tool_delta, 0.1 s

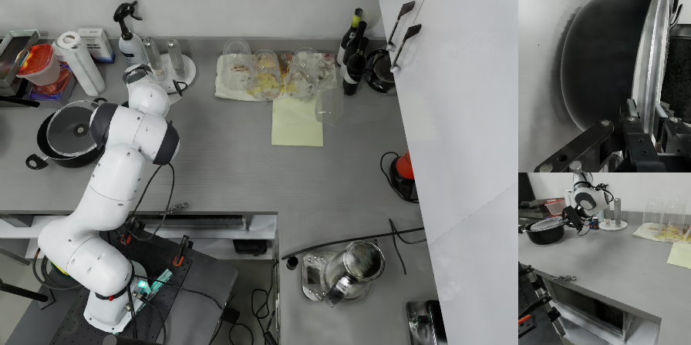R -593 1239 829, -89 41 -18, -40 -91 -8, 16. Camera 1360, 0 89 45, 100 0 0

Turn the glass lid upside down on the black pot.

R504503499500501500484
